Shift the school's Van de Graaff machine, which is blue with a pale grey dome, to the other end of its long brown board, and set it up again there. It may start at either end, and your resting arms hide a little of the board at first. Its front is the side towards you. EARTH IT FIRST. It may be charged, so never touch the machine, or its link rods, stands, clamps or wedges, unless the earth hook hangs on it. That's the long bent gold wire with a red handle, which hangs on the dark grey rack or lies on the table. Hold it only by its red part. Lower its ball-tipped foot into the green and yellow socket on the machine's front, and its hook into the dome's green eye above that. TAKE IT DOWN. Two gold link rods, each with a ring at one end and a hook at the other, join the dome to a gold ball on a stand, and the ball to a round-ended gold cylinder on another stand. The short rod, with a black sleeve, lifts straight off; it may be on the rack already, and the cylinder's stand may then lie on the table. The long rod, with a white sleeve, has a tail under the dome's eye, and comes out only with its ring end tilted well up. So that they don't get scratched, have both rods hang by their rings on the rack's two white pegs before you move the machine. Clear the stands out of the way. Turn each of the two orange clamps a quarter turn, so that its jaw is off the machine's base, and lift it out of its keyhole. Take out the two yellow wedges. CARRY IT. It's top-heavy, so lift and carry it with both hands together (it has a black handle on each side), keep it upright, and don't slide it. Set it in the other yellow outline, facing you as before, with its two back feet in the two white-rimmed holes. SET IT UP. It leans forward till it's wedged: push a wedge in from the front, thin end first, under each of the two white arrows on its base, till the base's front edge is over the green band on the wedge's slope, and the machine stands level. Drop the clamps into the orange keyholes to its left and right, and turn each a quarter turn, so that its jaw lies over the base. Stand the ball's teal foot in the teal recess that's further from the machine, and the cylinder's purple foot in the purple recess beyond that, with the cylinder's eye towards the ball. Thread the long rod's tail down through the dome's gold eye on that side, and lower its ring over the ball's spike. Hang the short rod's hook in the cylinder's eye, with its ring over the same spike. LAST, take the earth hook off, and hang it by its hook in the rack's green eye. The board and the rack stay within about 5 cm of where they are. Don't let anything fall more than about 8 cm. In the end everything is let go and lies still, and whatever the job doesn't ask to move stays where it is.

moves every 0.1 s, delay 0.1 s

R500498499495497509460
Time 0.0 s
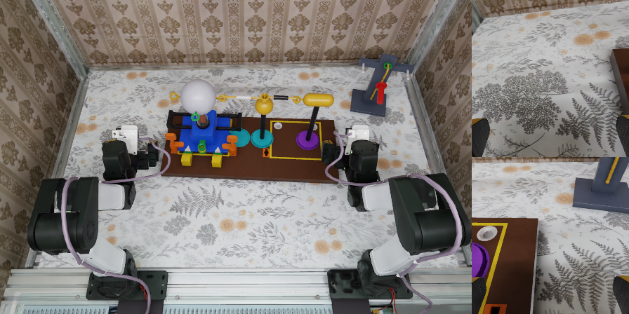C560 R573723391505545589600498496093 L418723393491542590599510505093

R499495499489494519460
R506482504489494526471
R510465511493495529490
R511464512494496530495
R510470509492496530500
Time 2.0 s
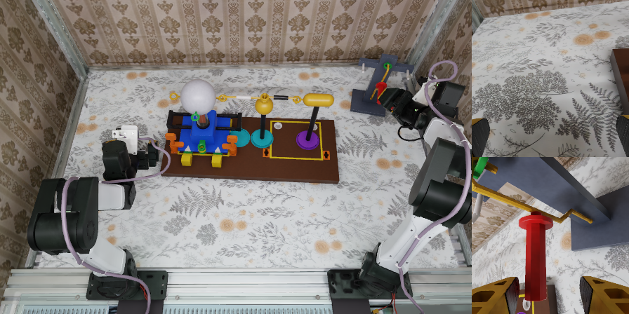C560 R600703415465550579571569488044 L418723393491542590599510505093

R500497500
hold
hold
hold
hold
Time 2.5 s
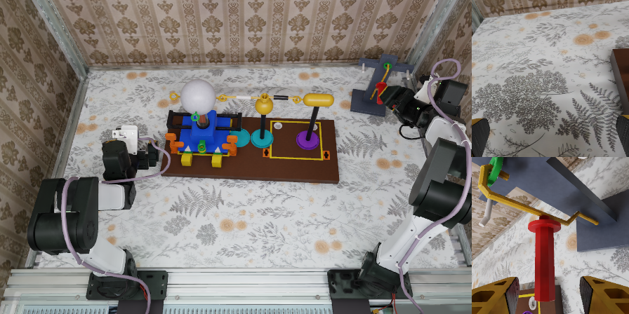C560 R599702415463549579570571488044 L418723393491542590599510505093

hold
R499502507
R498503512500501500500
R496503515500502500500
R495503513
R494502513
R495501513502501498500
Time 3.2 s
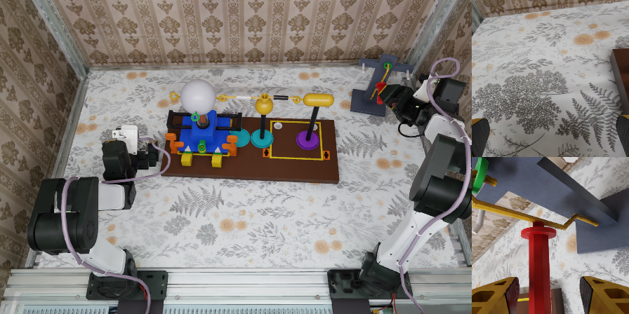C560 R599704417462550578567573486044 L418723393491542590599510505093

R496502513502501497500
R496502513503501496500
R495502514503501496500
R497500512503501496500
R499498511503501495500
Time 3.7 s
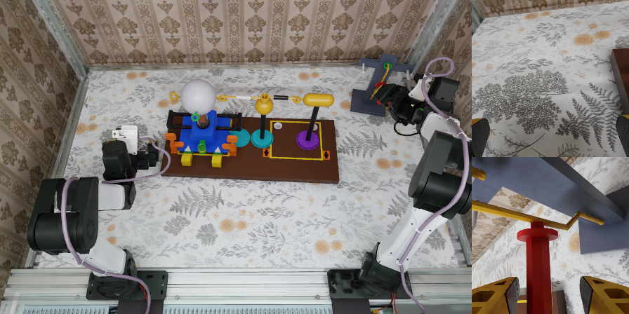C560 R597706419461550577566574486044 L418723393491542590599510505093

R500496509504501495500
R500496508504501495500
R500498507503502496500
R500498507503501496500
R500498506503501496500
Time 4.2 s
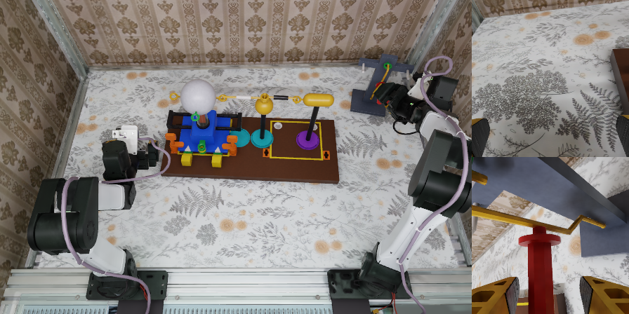C560 R597706420462550578567573486044 L418723393491542590599510505093

R500500504502501497500
R501500502
hold
R500502499
R499503499
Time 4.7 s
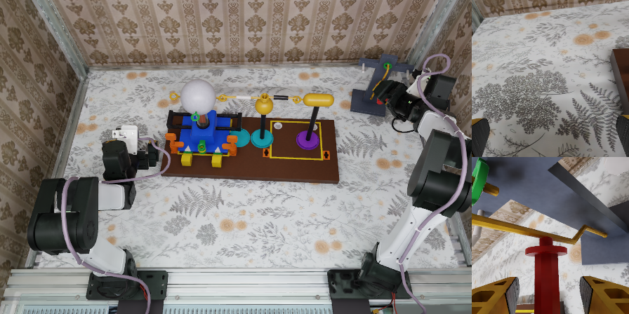C560 R597705422464549579569571488044 L418723393491542590599510505093

R499503498
R499503498
R499503498
R499503498
R499503498
R499503498
R499503498
R499502499
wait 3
R499500500500500500460
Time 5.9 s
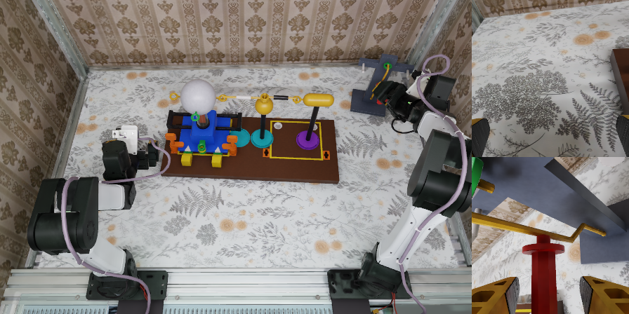C560 R597706422464549579569571487044 L418723393491542590599510505093

R499500500500500500460
R500500500500500500478
R500501499499500501485
R500501499499500501485
R500501499499500501485
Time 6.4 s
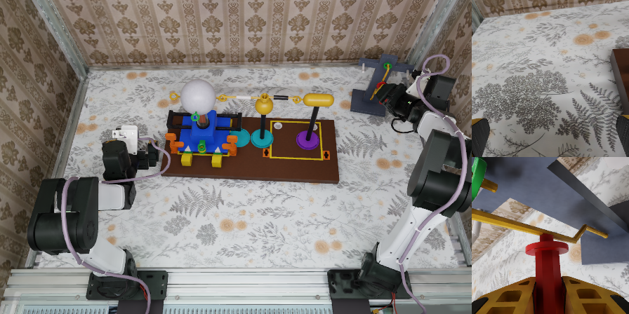C560 R597705422464549579569571488015 L418723393491542590599510505093

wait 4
R499490497
R498479495
R498472495500500500490
R498465495
R497465489
R496465483505500498490
R491465472506501498490
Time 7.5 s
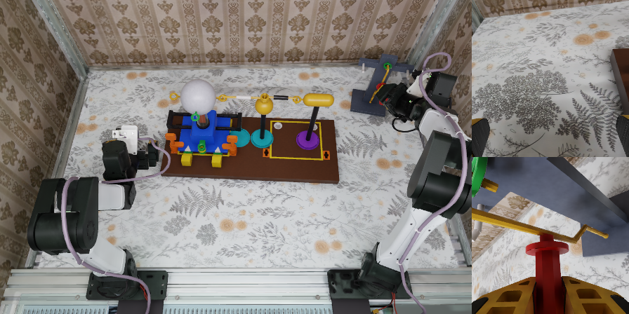C560 R596704420463552577568572484015 L418723393491542590599510505093

R485470461505502498490
R472471457504502499490
R461470457504503499490
R451471459503502499490
R446474459502502499490
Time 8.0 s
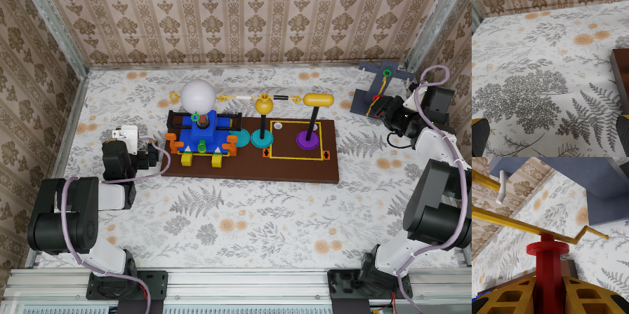C560 R587699404465553577568571482015 L418723393491542590599510505093

R453479459501505499490
R458483458499508500490
R461484458499509500490
R463484460499510500490
R464483462501511500490
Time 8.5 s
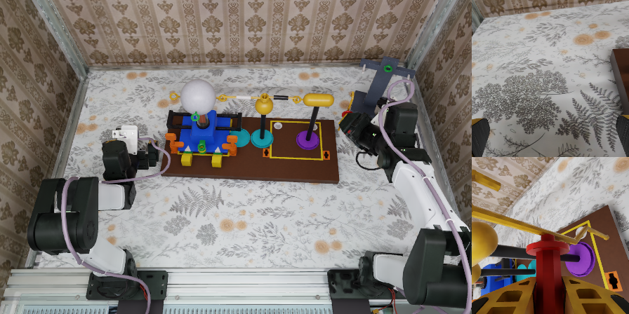C560 R562694386463553576569571484015 L418723393491542590599510505093

R464483464501512500490
R460481472503512501490
R457480480504512502490
R452483489504511502490
R449481496505510503490
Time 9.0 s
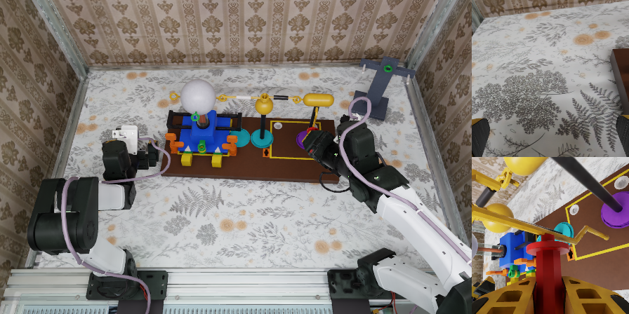C560 R537690371461554574569570485015 L418723393491542590599510505093

R445480505505510504490
R442475511507509506490
R440473514508508507490
R438472515508508508490
R437472515508507508490
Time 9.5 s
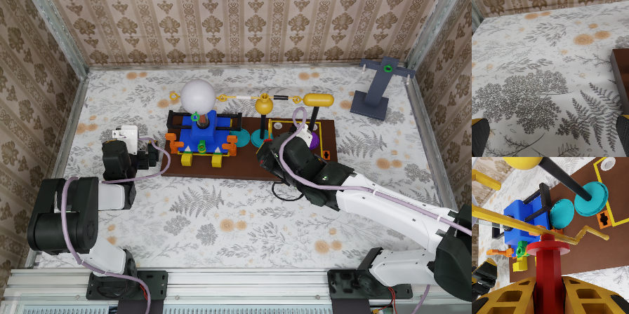C560 R510695367462560570573566483015 L418723393491542590599510505093

R435473514507507508490
R436475513507507507490
R435476512506506506490
R435476511506505506490
R434477510505504506490
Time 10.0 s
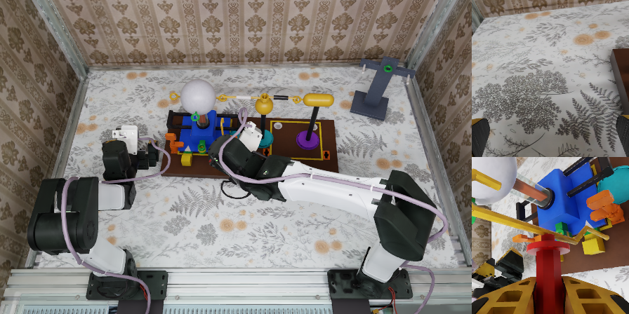C560 R480694369460558571572568485015 L418723393491542590599510505093

R452481516506504507490
R469485522506504508490
R492495523505505505490
R499498523505506504490
R502491520505505505490
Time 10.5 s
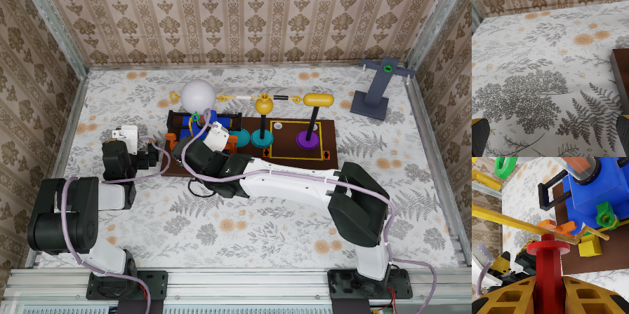C560 R463697371457557570571569487015 L418723393491542590599510505093

R502487517505505505490
R504486516505505504490
R504487515504505504490
R505487515504505504490
R505487515504505504490
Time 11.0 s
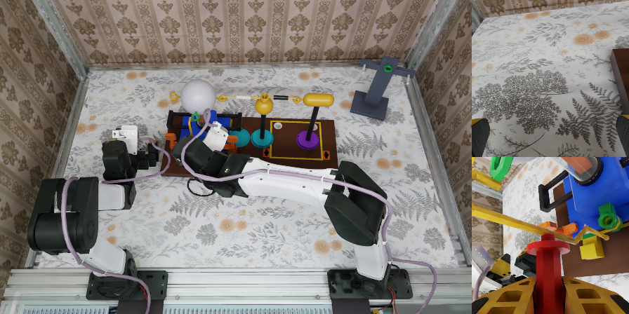C560 R462698372457556571570570487015 L418723393491542590599510505093

R505488514504505503490
R505489512504504502490
R504492509503503501490
R504493507502503501490
R504494507502503500490
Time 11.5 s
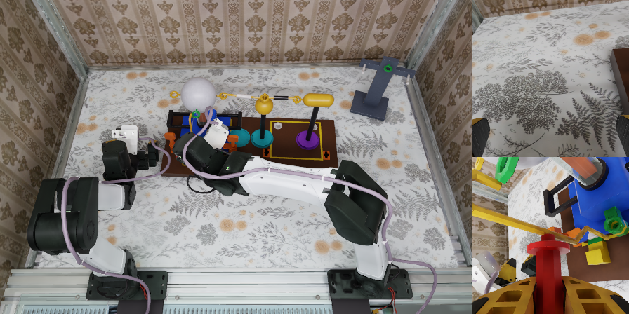C560 R462696374456554572568572487015 L418723393491542590599510505093

R504494506502503500490
R504494506502503500490
R504495506502503500490
R504496505502503500490
R504497504501503500490
R497502494
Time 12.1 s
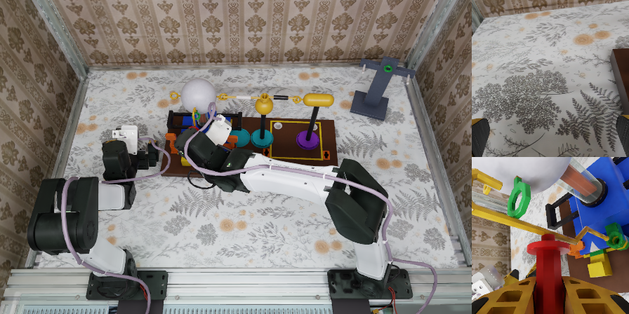C560 R465694377460551576567573486015 L418723393491542590599510505093

R494503490498497500490
R494503490498497500490
R494503491498497500490
R494503491498496500490
R495503492498497500490
R496503493498497500490
R497503494498497500490
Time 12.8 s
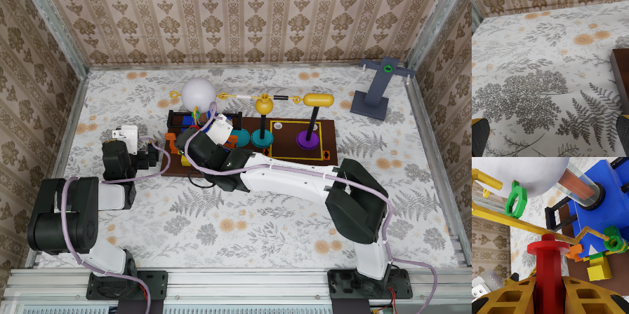C560 R465694377460551576566573486015 L418723393491542590599510505093

R497503496
R498502497
R498502497
R499502498
R499502498
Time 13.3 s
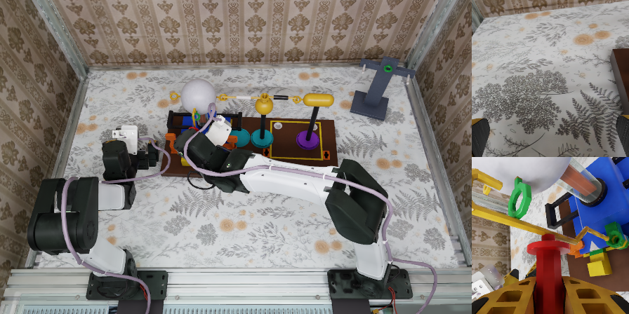C560 R464694376459552575567573486015 L418723393491542590599510505093

hold
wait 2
R502500498502502498490
R503499496504504497490
R504499496504504497490
R504499497504504497490
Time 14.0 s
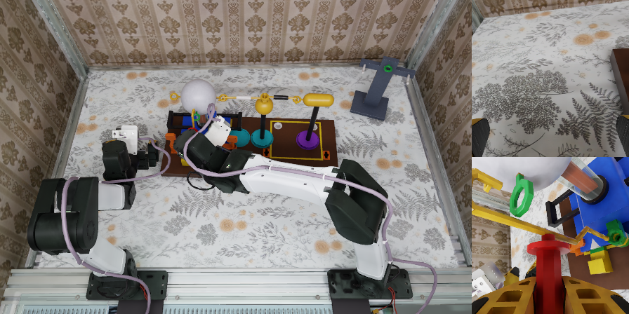C560 R463694376459551575567573486015 L418723393491542590599510505093

R505500500503503497490
R506500502502503498490
R506501502502503498490
R505500501502503498490
R505501501502503498490
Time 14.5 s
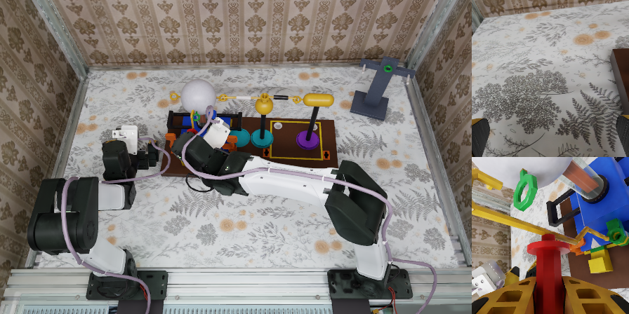C560 R463694375460551576567573487015 L418723393491542590599510505093

R503501500
R502501499
hold
hold
hold
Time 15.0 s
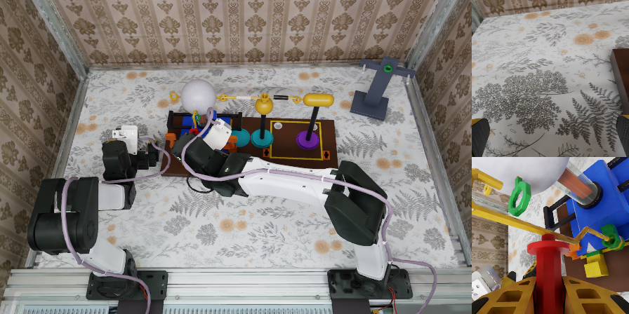C560 R465694375463550578568572486015 L418723393491542590599510505093

hold
R500502499
R500505499501500499490
R500506498
R499506499501500499490
R498507500500499499490
R498508500
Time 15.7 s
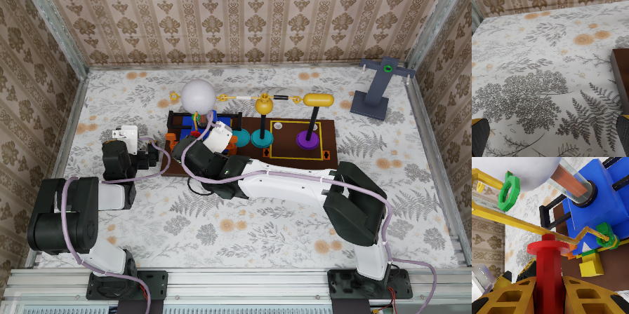C560 R465696375464551578569571486015 L418723393491542590599510505093

R496509501
R495510502
R495513502499499497490
R495516502499499497490
R495517502499499497490
R495517502499499497490
R495516501499499497490
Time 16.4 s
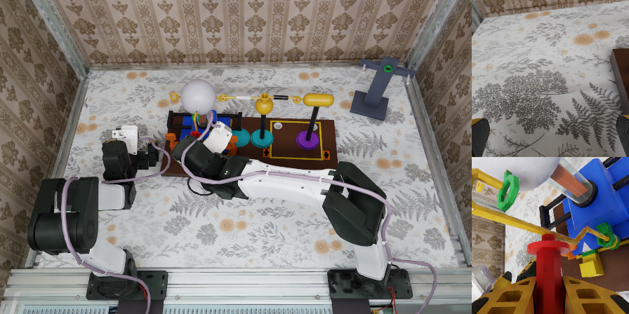C560 R465696375464550578569571486015 L418723393491542590599510505093

R496515501499499497490
R496514501499499497490
R497511501499499497490
R497505500
hold
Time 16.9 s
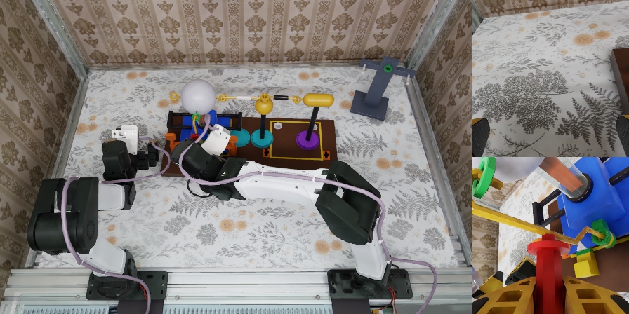C560 R464700375465552578571569486015 L418723393491542590599510505093

R499498500
R499498500
R499498500
R499498500
hold
hold
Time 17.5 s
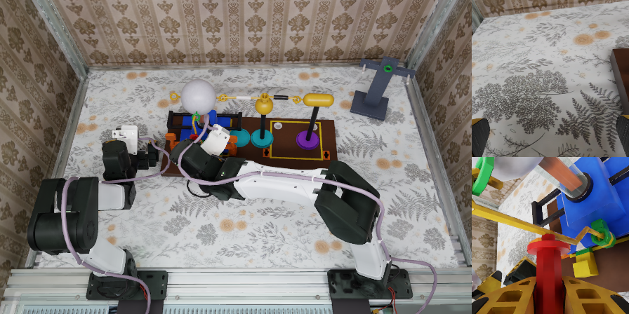C560 R464701375465552578571569486015 L418723393491542590599510505093

hold
hold
R499499500500500501530
R499499500500500501529
R499499500500500501522
hold
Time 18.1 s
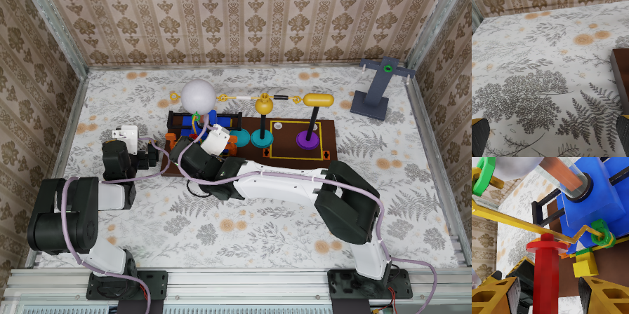C560 R464701375465552578572568486043 L418723393491542590599510505093

hold
hold
hold
hold
R505490492
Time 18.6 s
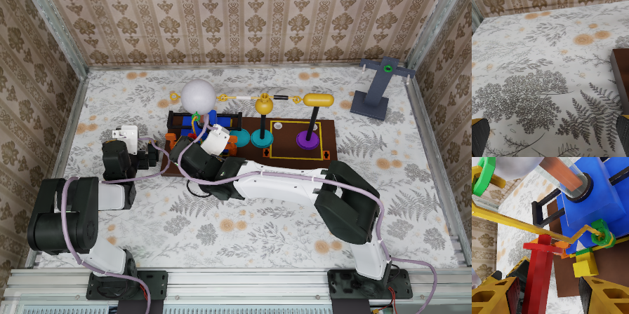C560 R464701375465552578572568486043 L418723393491542590599510505093

R512481485500501502500
R515479479
R519476476500502501500
R523476473501500498500
R526481472501498494500
R531485481501492487500
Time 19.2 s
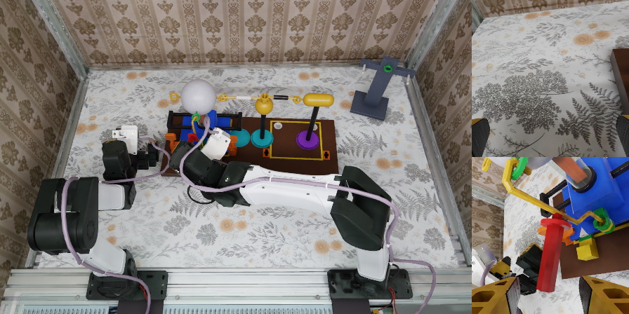C560 R465694367462553576572569489043 L418723393491542590599510505093

R532486491502486481500
R533485502503482478500
R533486508503481477500
R534487511503481477500
R532486510502480477500
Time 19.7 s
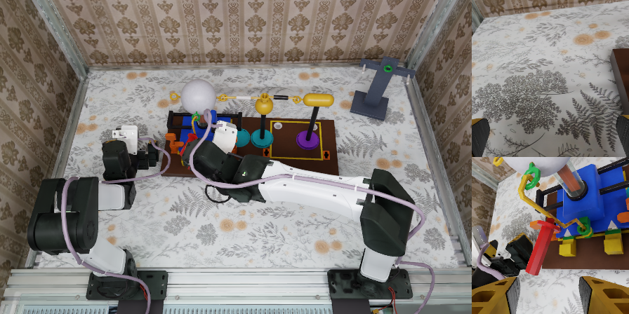C560 R473689365461559571585552504043 L418723393491542590599510505093

R530482508502480478500
R530478508503479480500
R530478507503479480500
R531479507503479480500
R529484508502480479500
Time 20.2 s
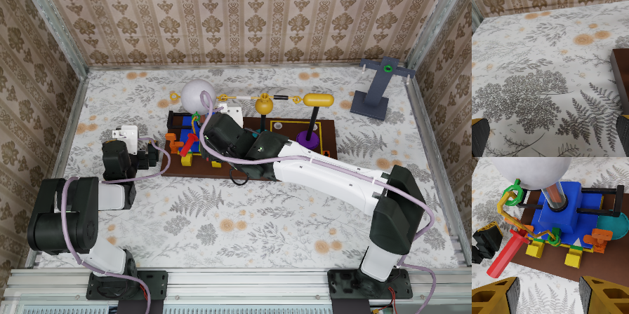C560 R482687371463568563593527525043 L418723393491542590599510505093

R529491508501480478500
R529492509501480478500
R529495509500479477500
R529497509500480477500
R528501509499480476500
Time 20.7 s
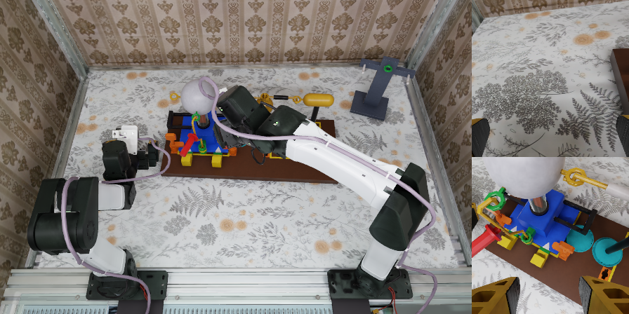C560 R492680377468575558588501548043 L418723393491542590599510505093

R528504508499480476500
R528505509499480476500
R528504509499480477500
R528503510499480477500
R528503510499480477500
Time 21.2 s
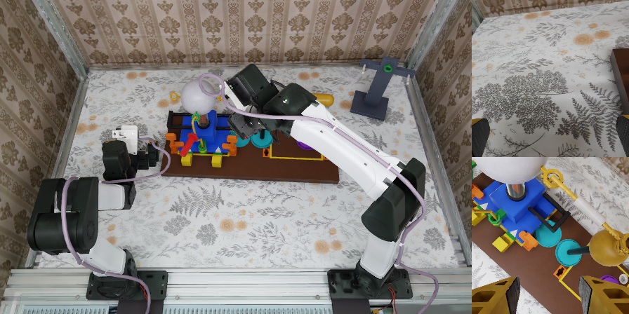C560 R500678382476581554574480564043 L418723393491542590599510505093

R528504510499480477500
R528505510498480477500
R528506511499481477500
R529506511499481477500
R530506511499481477500
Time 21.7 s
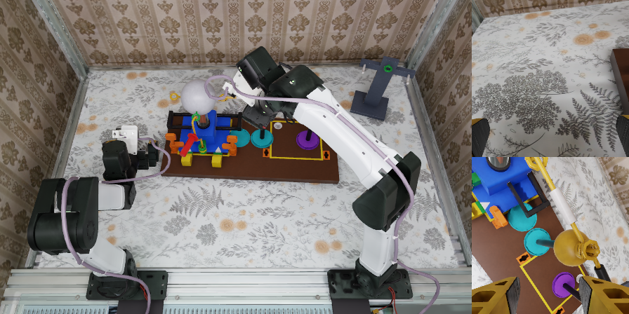C560 R508677387484585551550462578043 L418723393491542590599510505093

R530504512500482476500
R531504514500482476500
R531504514501484476500
R532504515501485476500
R530505513500489480500
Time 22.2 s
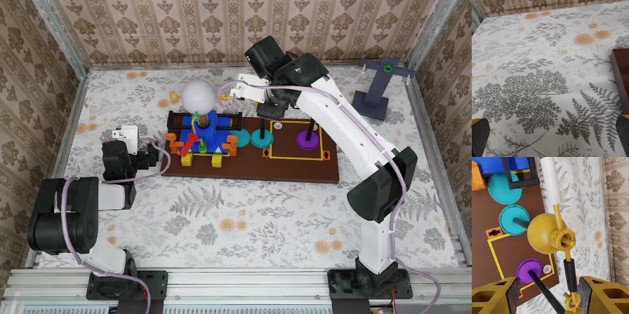C560 R516678393493586550520452585043 L418723393491542590599510505093

R526505511500493484500
R520505507499497489500
R515505504499499493500
R512504502499500495500
R512504501499501496500
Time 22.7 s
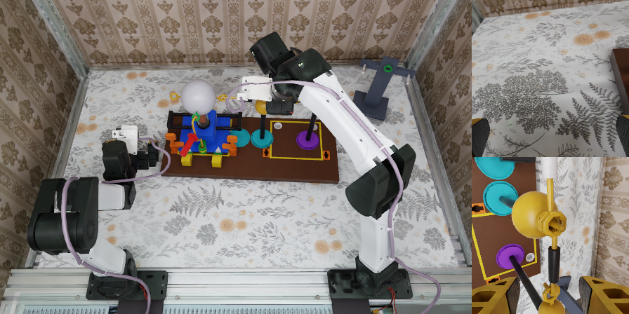C560 R520678396499586551505449586043 L418723393491542590599510505093

R512504501499502497500
R512504501499503497500
R510504501499503497500
R507504499498502498500
R504504498
